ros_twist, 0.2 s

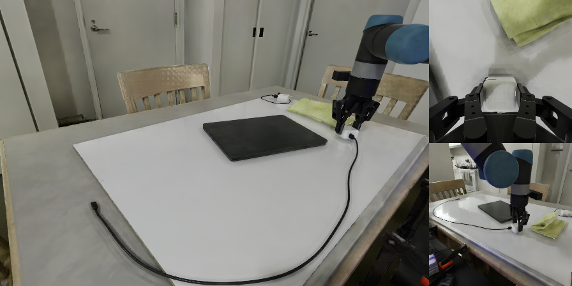R 425 -233 38, 1 0 -100, -54 -84 0, 42. Camera 193 511 307, 66 -59 -46, -64 -76 5

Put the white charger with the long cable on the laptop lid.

twist: {linear: {x: -0.002, y: 0.002, z: 0.006}, angular: {x: -0.02, y: -0.02, z: 0.00}}
gripper: {position: 0.056}
